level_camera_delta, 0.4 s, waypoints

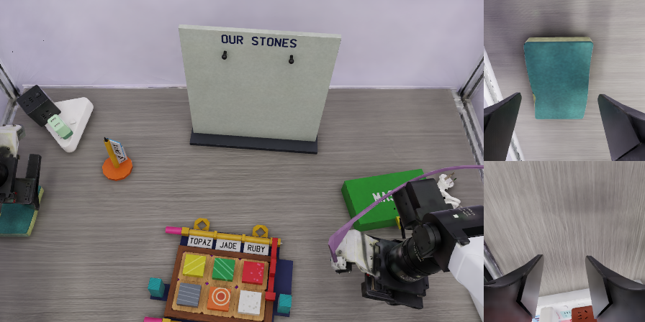R 258 754 230, -27 96 3, 12 0 99, 47. L -466 814 421, 0 96 29, 100 1 -2, 86. Camera 861, 0 84 54, 100 -1 0

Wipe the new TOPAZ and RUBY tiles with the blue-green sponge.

R501501501500500499501 L498526500499498500501
